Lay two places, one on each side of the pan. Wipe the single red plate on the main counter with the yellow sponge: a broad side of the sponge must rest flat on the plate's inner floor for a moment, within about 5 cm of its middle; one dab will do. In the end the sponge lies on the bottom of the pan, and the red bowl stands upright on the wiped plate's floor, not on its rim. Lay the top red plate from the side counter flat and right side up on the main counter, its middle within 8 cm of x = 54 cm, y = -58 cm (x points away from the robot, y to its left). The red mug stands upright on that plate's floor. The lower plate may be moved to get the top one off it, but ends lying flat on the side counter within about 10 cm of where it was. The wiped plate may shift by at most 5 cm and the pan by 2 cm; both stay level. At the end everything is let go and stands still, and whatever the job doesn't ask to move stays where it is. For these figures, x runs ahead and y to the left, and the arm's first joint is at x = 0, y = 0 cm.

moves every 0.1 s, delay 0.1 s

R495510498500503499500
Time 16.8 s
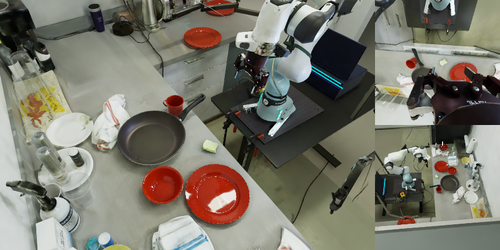C549 R552669444484599501558510419085e647614527

R491519495500506499500
R485530492500511498500
R480537490499514498500
R478541489499517498500
R477542488499519497500
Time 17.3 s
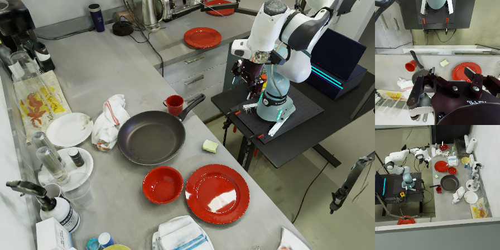C549 R548678442486599502549509413085e644611524

R478541487499521497500
R478541487498522496500
R479540486498523496500
R479541487497523496500
R479541486497523496500
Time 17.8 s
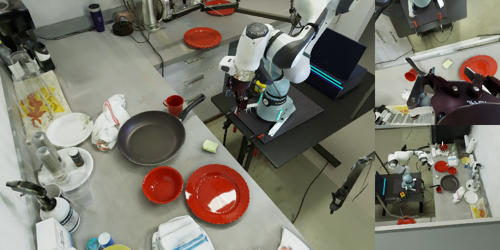C549 R542692439491599505528507404085e637607515

R479541486497524497500
R479541486497524497500
R479541486497523497500
R480541487497522497500
R480542487497522497500
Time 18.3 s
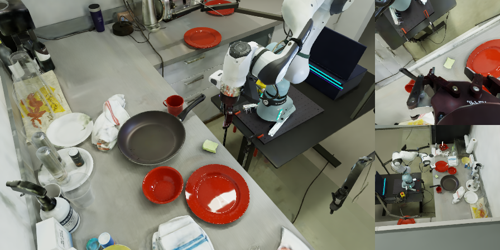C549 R534709435495600504499504400085e624603506

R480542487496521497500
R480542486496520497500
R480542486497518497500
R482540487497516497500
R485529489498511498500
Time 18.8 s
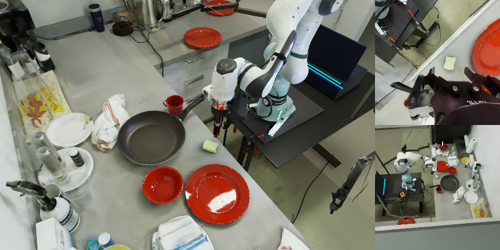C549 R529723433499600501478501402085e612602499

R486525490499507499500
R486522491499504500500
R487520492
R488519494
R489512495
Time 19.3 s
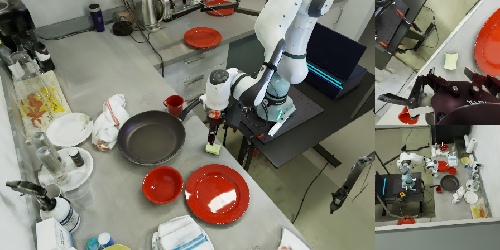C549 R526733430501600499472500404085e601603495

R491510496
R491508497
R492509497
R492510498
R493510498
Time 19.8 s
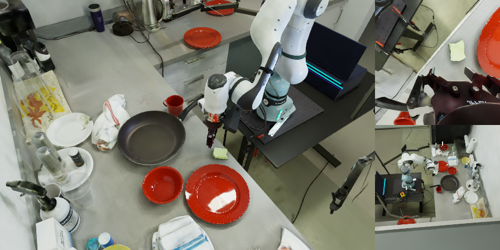C549 R525737430501600499472500404085e597604494

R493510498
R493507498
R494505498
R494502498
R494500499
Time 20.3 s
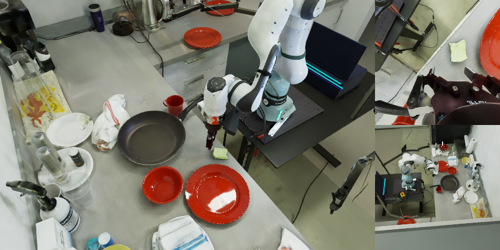C549 R525740429502600499472500404085e595605493

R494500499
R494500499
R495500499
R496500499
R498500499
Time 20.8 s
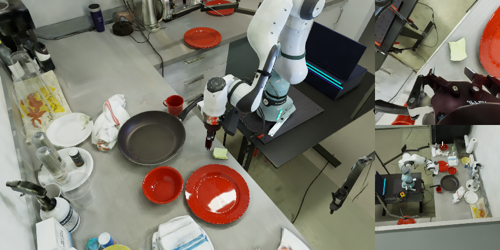C549 R524740429500600500471500404085e595605493

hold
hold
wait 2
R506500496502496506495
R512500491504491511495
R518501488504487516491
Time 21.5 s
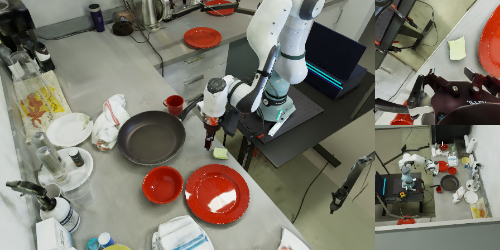C549 R523740428496600501474500403080e595605493

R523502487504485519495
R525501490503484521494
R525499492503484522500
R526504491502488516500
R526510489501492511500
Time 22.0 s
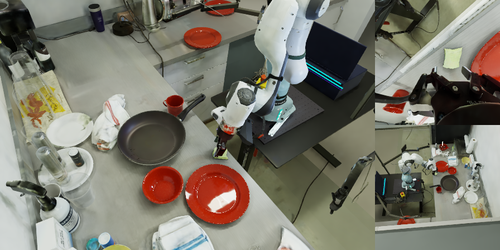C549 R530742421471596502494501400073e597605491

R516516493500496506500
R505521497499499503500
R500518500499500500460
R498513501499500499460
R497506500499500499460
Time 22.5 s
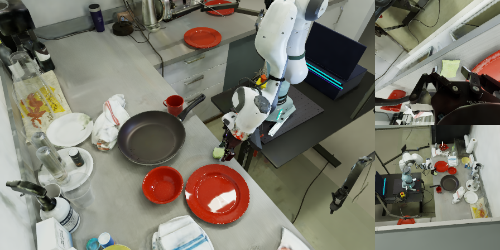C549 R534747419466594501497500400062e595605490

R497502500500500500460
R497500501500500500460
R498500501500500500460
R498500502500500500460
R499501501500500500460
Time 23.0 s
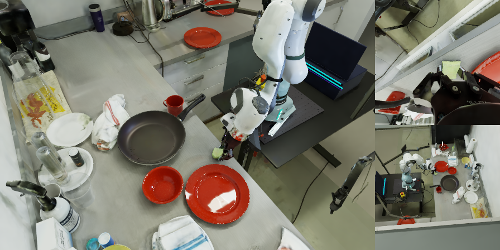C549 R534748419466594501497500400047e593606489

hold
hold
R502500499
hold
R504493499
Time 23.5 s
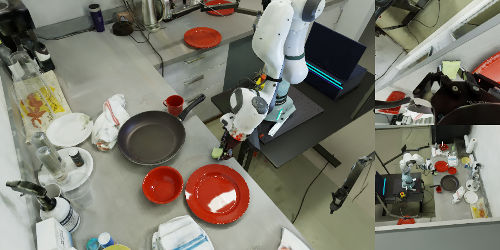C549 R533748419466594501497500400047e593606490

R505487500
R509475500
R512464502
R514461505
R514461509502499502490
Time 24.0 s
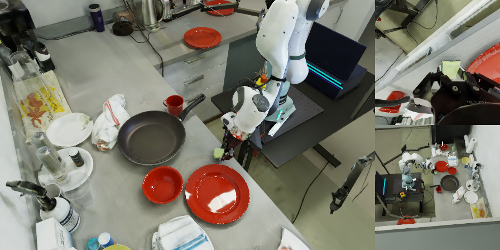C549 R535742415467595499496497400047e598605491

R512472513503499502490
R509483515504499501490
R506492515504499500490
R504497514504500500490
R504498512503500499490
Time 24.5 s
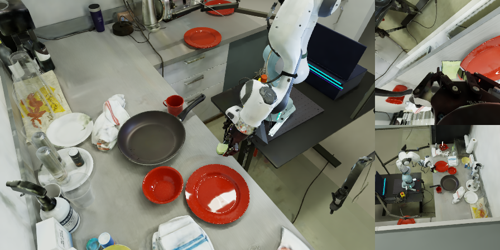C549 R538735416465594499497497400047e607603494

R503498511
R503497509
R502497506
R501498503
hold
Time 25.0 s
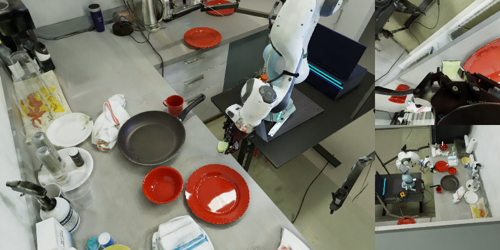C549 R538735419466594501497500400047e609603495

hold
hold
hold
hold
hold
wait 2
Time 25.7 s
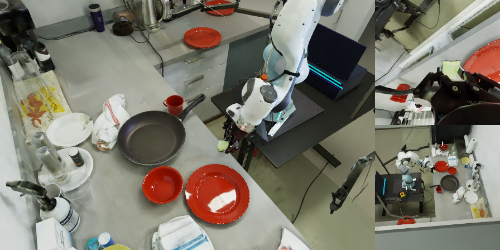C549 R538735419466594501497500400047e610603495

R500501498
R500501498
R500501498
hold
hold
hold
hold
R499500498
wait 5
R499491496500498501490
R498483491500496501490
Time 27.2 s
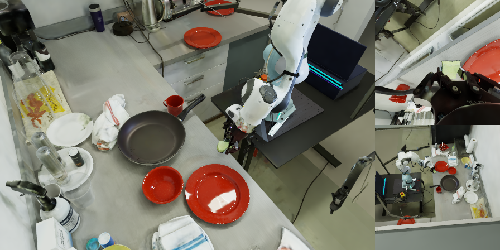C549 R538735418466594501497500400047e609603495

R495480479500494500490
R494480469500493500490
R493484463501491500490
R493491458502490500490
R493497456502489499490
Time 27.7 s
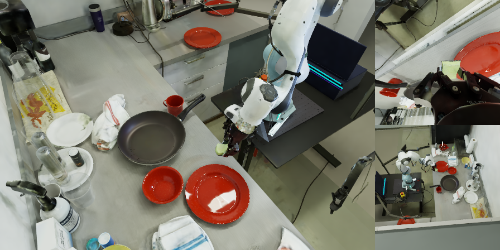C549 R535728409465594496506498400047e608603494

R491500455502489499490
R490502455502488500490
R489503454503488500490
R489505454503488500490
R489507453503488500490
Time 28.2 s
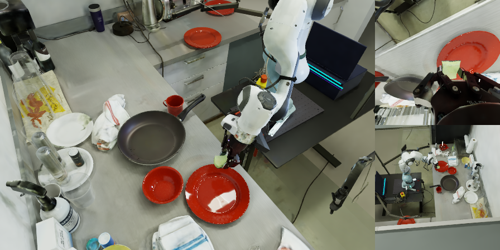C549 R532727393467594491520498402046e597605488

R489512454502488500490
R489516454502488501490
R490523459502489501490
R491528463503490501490
R493533472503493501490
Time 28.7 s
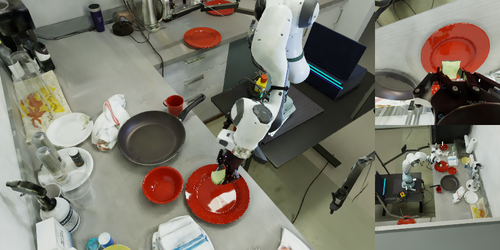C549 R529732377469594486534498406046e584612480

R494533480502494501490
R496525487502497502490
R497521491
R499516492
R500514493
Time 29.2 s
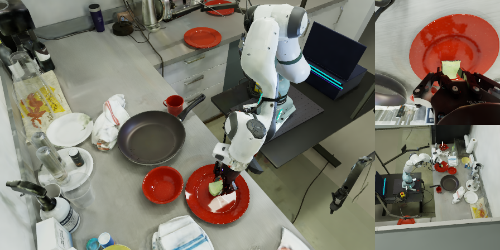C549 R527742373471595487539500408046e576617474

R501509494
R500508495
R500508496
R500509496
R501508496
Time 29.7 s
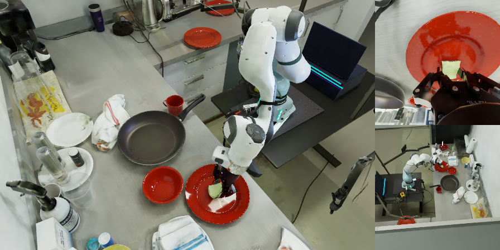C549 R527746372470595488539501408046e574619472

R502508495
R502508495
R502507496
R502507496
R502507497
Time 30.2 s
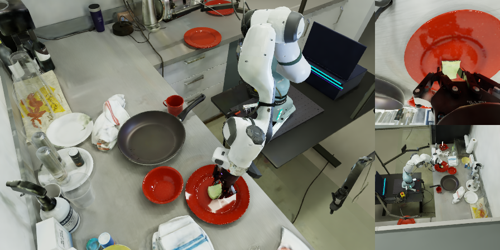C549 R527747372470594488539500408046e574620472

R502507497
R502507497
R503507497
R503507498
R503507499
R503506499
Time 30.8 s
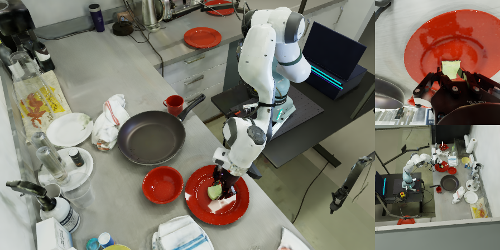C549 R527747371468594487539500408046e574620471

R503507500
R503507500
R503494500
R502482501
R498466505500498499490
R494451510500496499490
R486445519501493500490
R481445527502490501490
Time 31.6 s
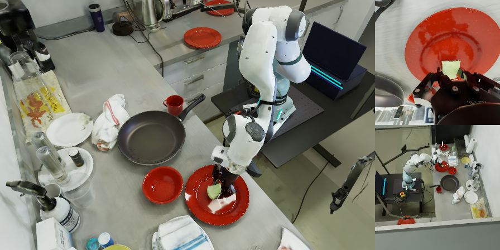C549 R524739370470594484541497409046e575618474

R479455536503488502490
R479463540503487501490
R478471542503486501490
R477475541502485501490
R476479540501483501490
